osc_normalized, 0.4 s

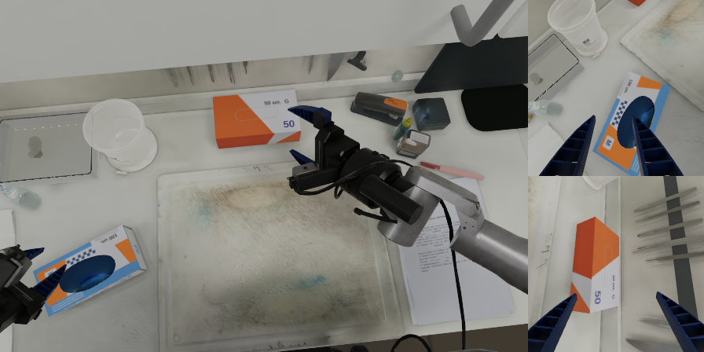R 505 -72 137, 70 57 -43, 51 2 86, 102. L 282 406 167, 57 -33 -75, -65 -74 -16, 47. Camera 168 30 869, 32 -3 -95, -10 -99 0

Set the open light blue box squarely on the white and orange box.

[-0.059, -0.108, 0.081, -0.010, 0.001, 0.023, -1.00, -0.056, -0.015, -0.048, 0.067, 0.026, -0.087, 0.09]
